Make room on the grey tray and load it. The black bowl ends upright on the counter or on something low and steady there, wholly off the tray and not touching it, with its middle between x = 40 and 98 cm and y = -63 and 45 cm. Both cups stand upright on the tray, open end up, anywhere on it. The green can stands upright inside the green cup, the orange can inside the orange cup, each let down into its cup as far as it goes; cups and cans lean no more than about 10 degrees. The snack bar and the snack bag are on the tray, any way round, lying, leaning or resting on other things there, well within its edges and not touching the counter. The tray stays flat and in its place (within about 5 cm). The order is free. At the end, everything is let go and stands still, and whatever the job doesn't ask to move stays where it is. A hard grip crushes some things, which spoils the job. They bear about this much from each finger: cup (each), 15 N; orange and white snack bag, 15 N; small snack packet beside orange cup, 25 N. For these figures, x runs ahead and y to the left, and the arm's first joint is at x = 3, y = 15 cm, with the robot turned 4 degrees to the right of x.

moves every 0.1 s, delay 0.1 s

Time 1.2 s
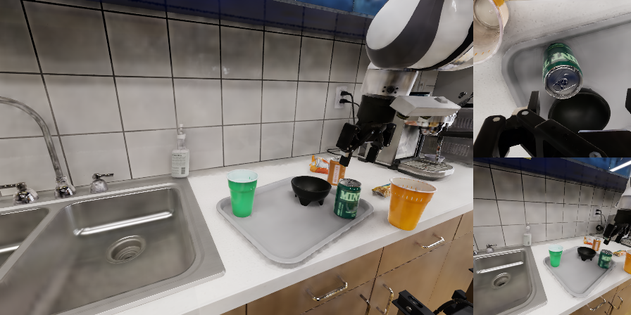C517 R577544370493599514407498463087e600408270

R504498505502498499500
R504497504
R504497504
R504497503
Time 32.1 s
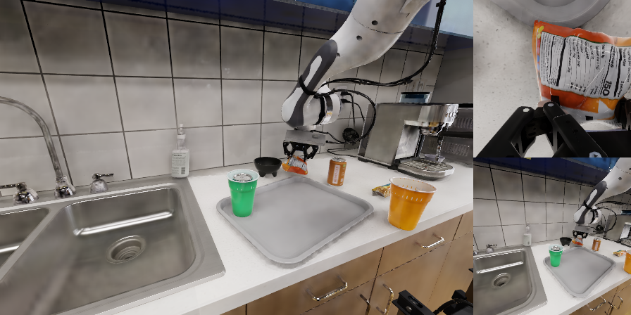C517 R562571446502596528406492532050e578449328

R483490395499511500500
R485488402499510500500
R491502427499507500500
R497517451499504500500
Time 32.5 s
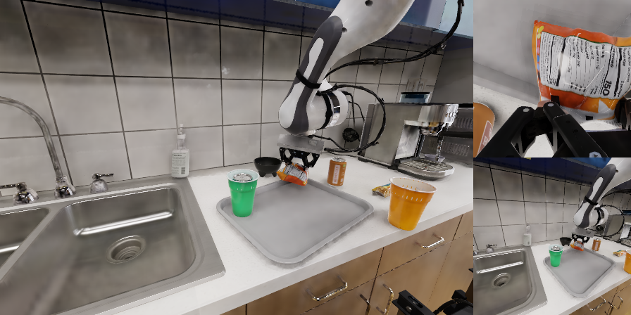C517 R556569421505596528409492542050e572438318

R502525472
R504528486
R502521493
R498514496
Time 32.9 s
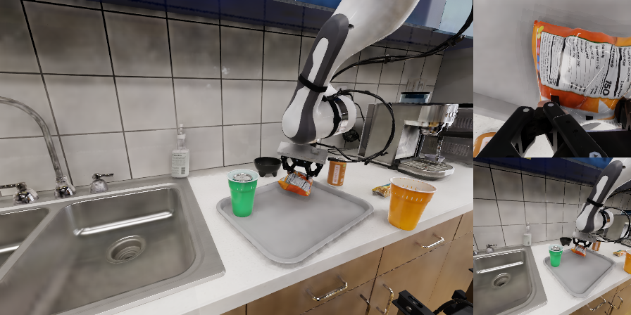C517 R557575415506596527410493543050e570436315

R496509497500500500526
R496505498500500500526
R495504498500500500523
R495504498500500500514
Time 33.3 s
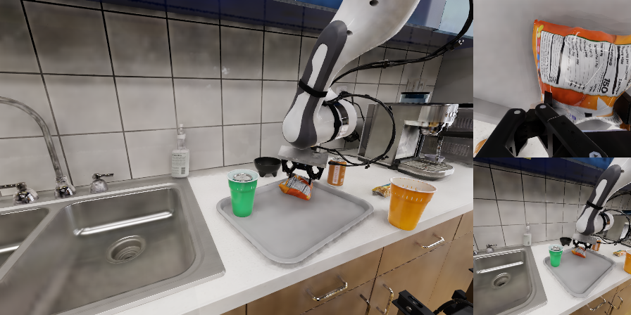C517 R558576415506596527410493544071e570437316

R495504498500499500505
R496504498
R498503499
R500502500
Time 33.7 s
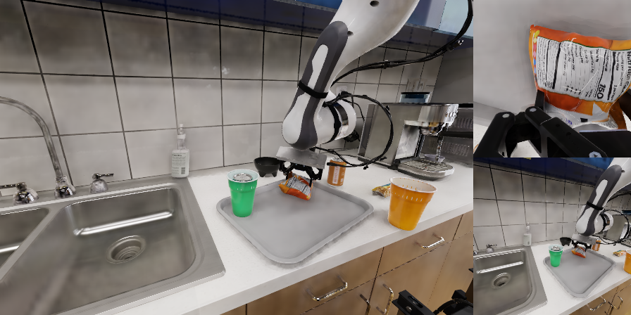C517 R556577414506596527410493543076e570437316

hold
hold
hold
hold
